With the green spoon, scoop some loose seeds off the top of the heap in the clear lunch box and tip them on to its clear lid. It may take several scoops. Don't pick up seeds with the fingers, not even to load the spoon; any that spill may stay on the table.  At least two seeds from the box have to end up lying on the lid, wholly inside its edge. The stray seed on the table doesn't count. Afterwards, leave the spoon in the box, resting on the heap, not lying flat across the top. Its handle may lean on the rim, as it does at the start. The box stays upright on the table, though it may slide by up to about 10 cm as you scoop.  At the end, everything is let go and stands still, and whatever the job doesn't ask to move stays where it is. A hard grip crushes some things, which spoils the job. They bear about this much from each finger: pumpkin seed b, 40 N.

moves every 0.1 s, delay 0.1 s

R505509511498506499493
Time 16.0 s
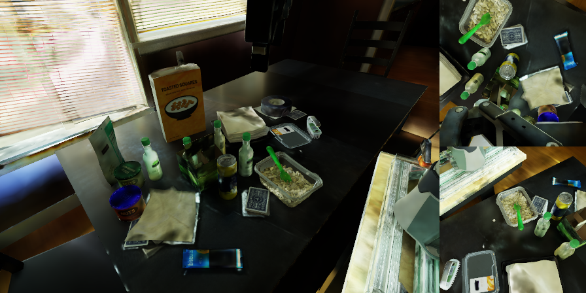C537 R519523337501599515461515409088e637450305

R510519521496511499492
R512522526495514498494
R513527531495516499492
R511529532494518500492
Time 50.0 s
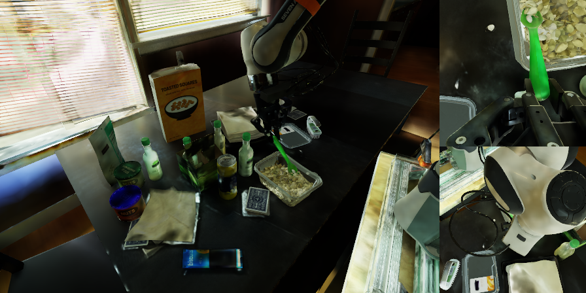C537 R544607401523593473411509456022e598462368

R514495474494500500490
R514494473495500501490
R515493471496500502490
R515493473497500502490
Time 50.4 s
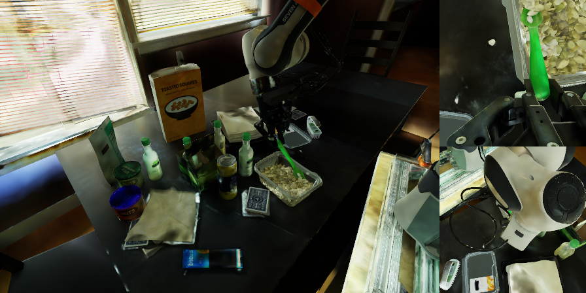C537 R546608396525592469411509456022e598461367

R515494475498500502490
R513494479499500503490
R511495482499500503490
R509496486497500503490
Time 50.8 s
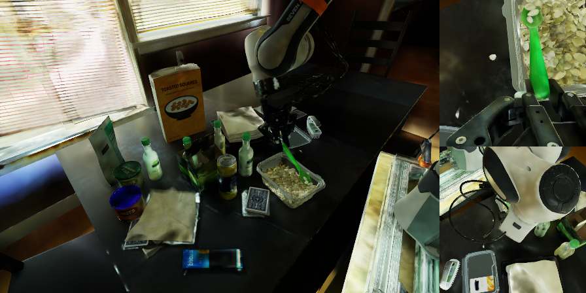C537 R549607391527591467411510456022e598460365

R507497490496500502490
R504498494492500501490
R502498496489500499490
R497502501484501496490
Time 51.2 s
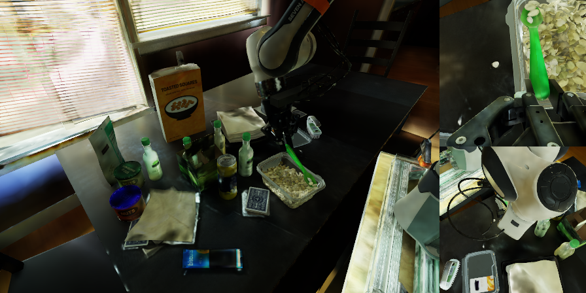C537 R551606389529589465411511455022e598460365

R491507506479501494490
R487506515477504495490
R485505521478505496490
R485504518483505498490
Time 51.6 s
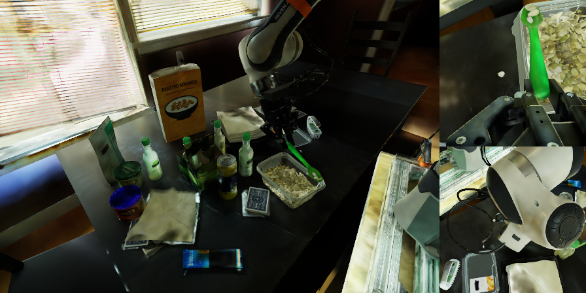C537 R552605391536580452412512455022e597466373

R485503516488505500490
R485501513492504502490
R486498511494504503490
R487497509495504503490
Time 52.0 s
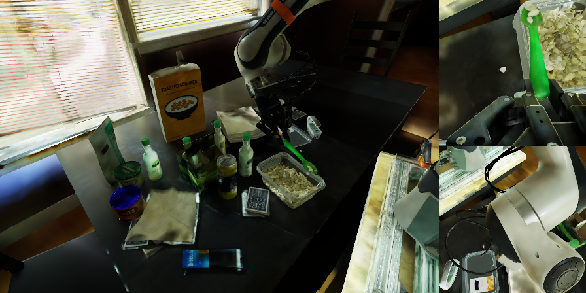C537 R551606398536574443410511457022e596474382

R489497507495503503490
R490498506495503503490
R490499506495503503490
R490499506495503503490
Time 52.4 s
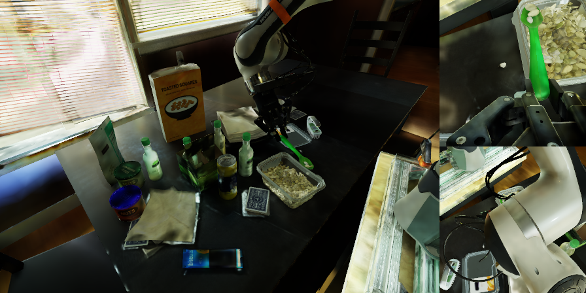C537 R550605401535572441409511459022e595477384

R491499504496503503490
R491500501496502503490
R492500498496502503490
R492500497496501503490
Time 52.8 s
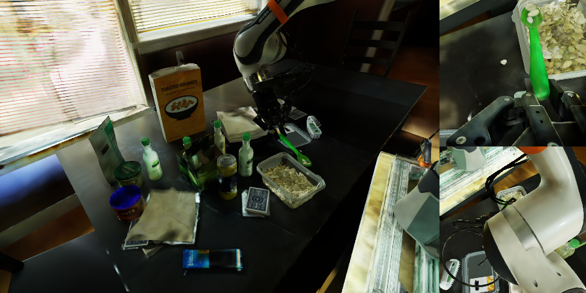C537 R549605403535572440409511460022e595478385

R493500496497501503490
R493500496497502503490e496500498
R495500497498501503490
R497500499498500503490
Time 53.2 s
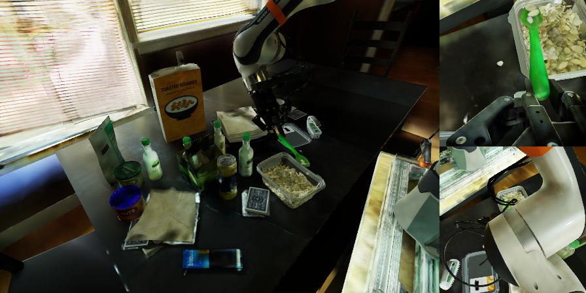C537 R548605402533571438408509461022e594479385

hold
hold
hold
hold
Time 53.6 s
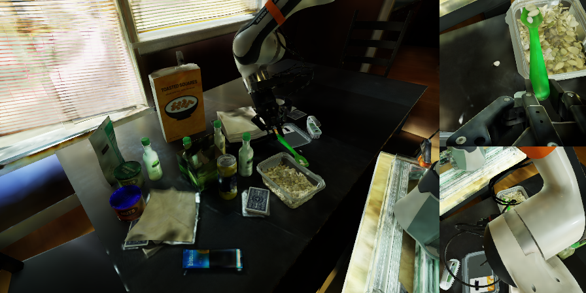C537 R547605402532570437408507461022e594479385

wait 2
R507498513502504500490
R513496526504507501490
R519494538505510501490
R515494531504509502490
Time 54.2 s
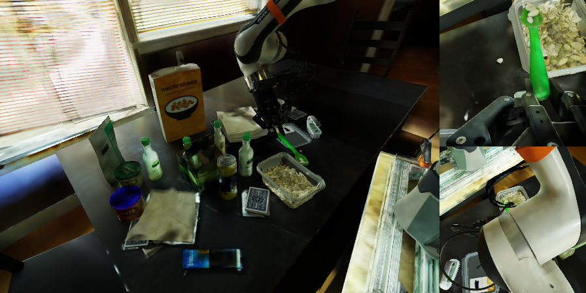C537 R549605406530571437407508464022e595479385

R517494533503510502490
R518496533503511502490
R520497538503512501490
R515498529502509501490
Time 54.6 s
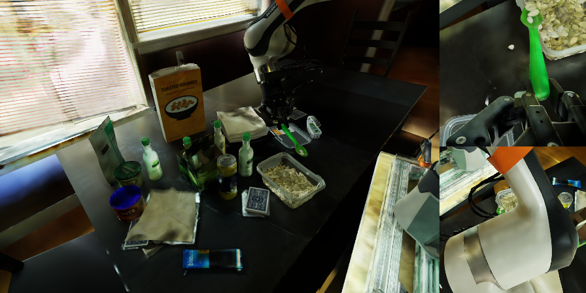C537 R555604417523574437404508474022e598479386

R516499530501510501490
R517501531500512501490
R520502536499514500490
R516503528498511500490
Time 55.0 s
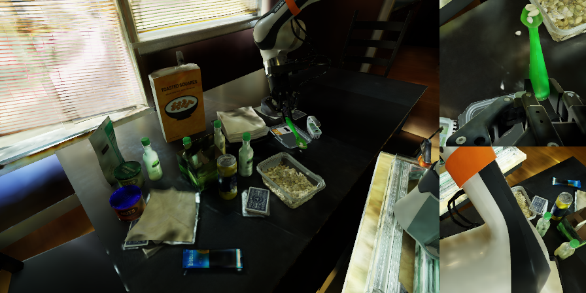C537 R560603427516576437401507484022e602480388

R517504529498512500490
R517505531499512500490
R520505536499514500490
R515504528499512499490
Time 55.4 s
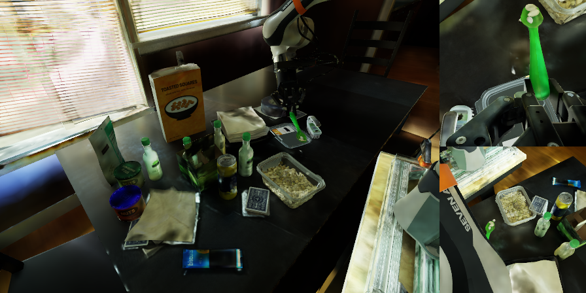C537 R566603436508577436400507495022e605483391

R516504530499512499490
R517506533500513499490
R518506537500514499490
R521510541502515498490e507526514
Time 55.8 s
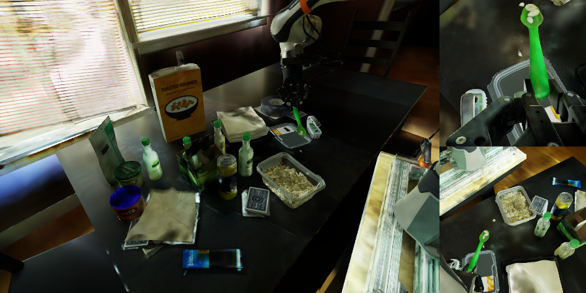C537 R572603446501578437400506506022e608487394

R521513542503515498490e507526514
R518514537503513498490
R517517537506513497490
R517519539509514496490
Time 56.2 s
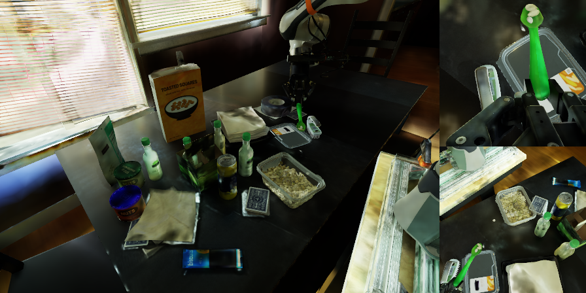C537 R579605458494581441402506518022e610492396

R513518533508512497490
R510513524512511496490
R507509516517511494490
R504503504521509492490
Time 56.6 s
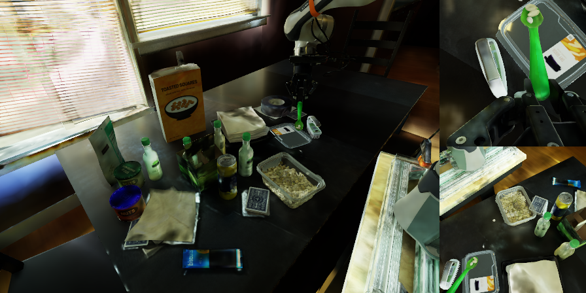C537 R583609468491587451404506528022e611493397

R504493490522507491490
R505483478523505489490
R506477472524503487490
R505474467525502487490
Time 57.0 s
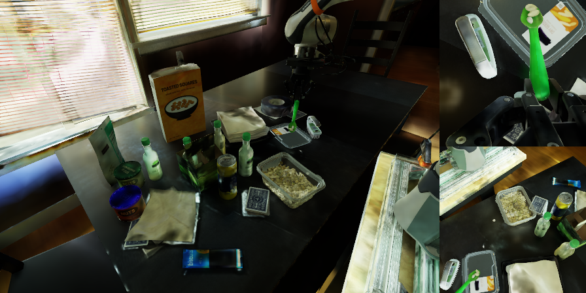C537 R581609472493596472407504536022e610482391

R504474464525501487490
R504476462525501488490
R503477461525501489490
R502480461525501490490
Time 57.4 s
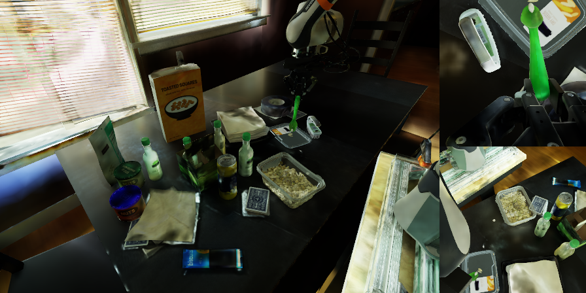C537 R580602468505600498408506538022e606468378

R499481461525501490490
R499485467518500494490
R498487473511500497490
R503485475500499502490
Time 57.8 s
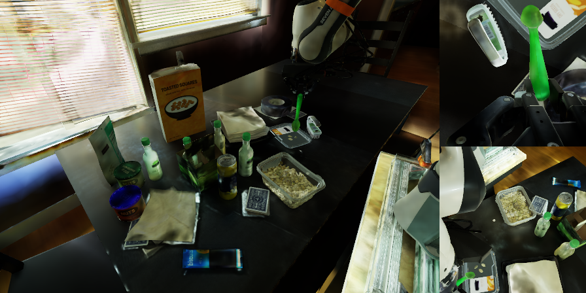C537 R580597462515597520408507539022e603459366

R507482476492497504490
R508485477489497505490
R507488477488496504490
R505491478490496503490
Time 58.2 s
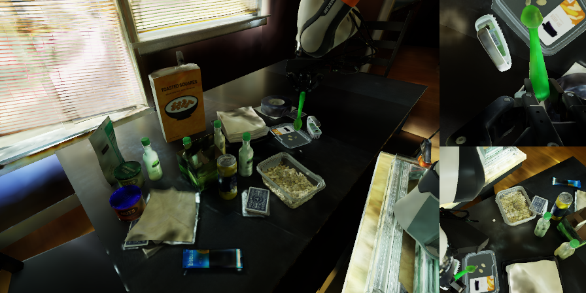C537 R581593458512598515408505539022e605456362

R503494479490496503490
R502495481490496503490
R502496484492497502490
R501497489495497501490
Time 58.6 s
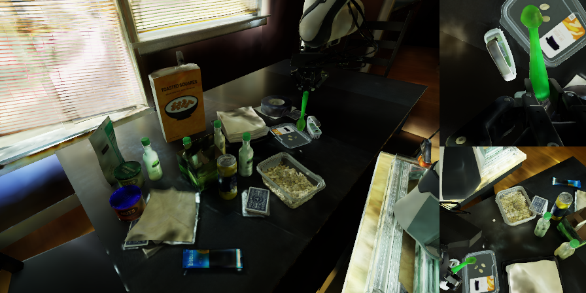C537 R582591453508599507407505536022e607455360

R500498491497498500490
R500499492497498500490
R500499493
R501498494
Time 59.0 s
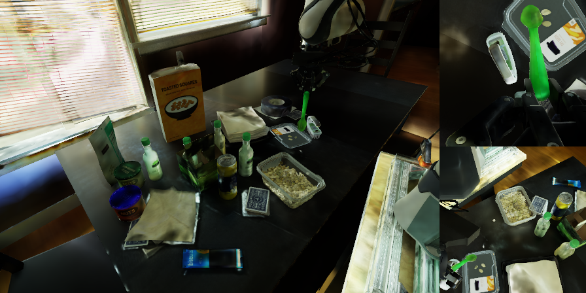C537 R582591452508600505406506535022e607455360

R501498494
R501498495
R500499497
R500499498
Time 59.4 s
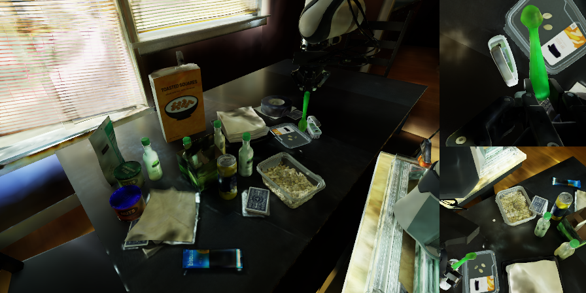C537 R582590451508600503406506534022e608455359

hold
hold
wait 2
R494495486498496504490
R488490473495492507490
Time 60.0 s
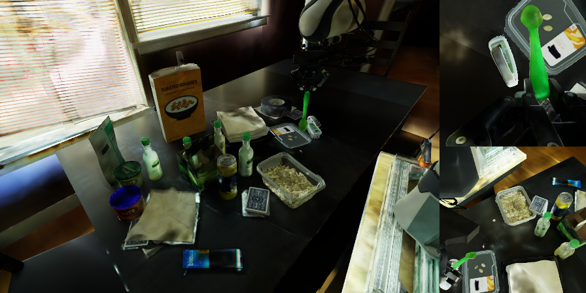C537 R582590451507600502406506533022e608454359

R490490475496493506490
R488489469494492505490
R484491464491491504490
R486494470493493503490
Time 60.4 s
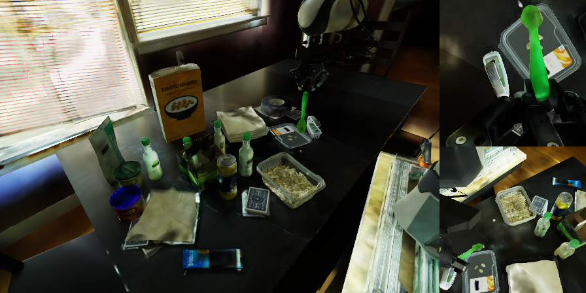C537 R578588444501600496403502525022e609453355

R482497470491491503490
R479500468489489502490
R482501473491490502490
R478504474491489501490
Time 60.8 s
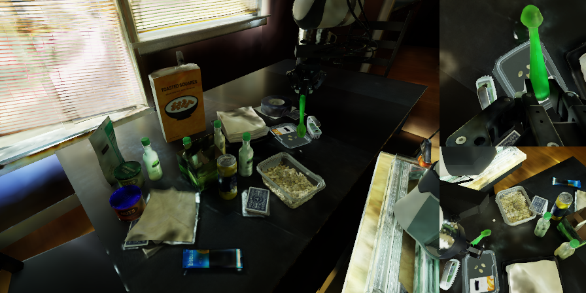C537 R572586434498599485401501515022e608452353

R475506474490488501490
R476507477490490501490
R472511477490489500490
R470515477489489500490
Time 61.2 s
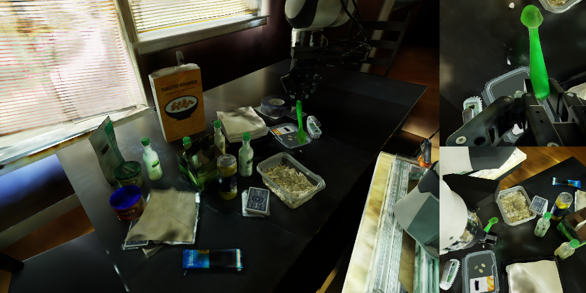C537 R565587424500597475400500503022e607452353

R470518477490489500490
R468521476489489499490
R468523475489489499490
R468523476489489498490
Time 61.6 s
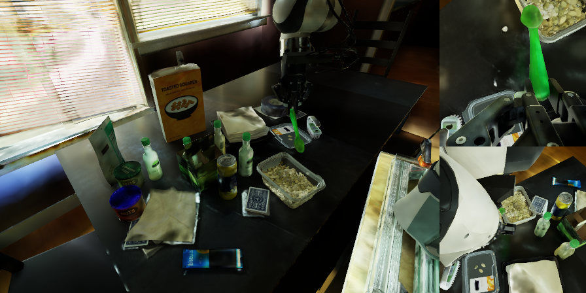C537 R557590414504594465400500491022e604454356

R469527477489491498490
R470531477490492498490
R473531481491493498490
R477536484491495497490
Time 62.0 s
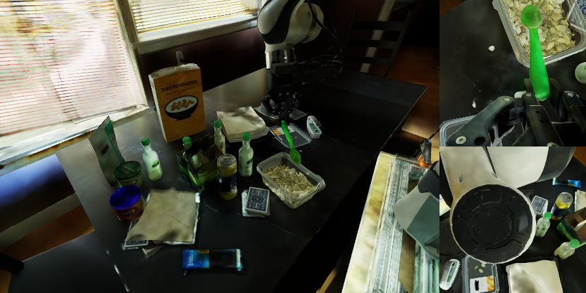C537 R549596404509589456402500480022e600458362

R481536489492496497490
R485536493492497497490
R488533496494498497490
R492526500496498497490e482522520
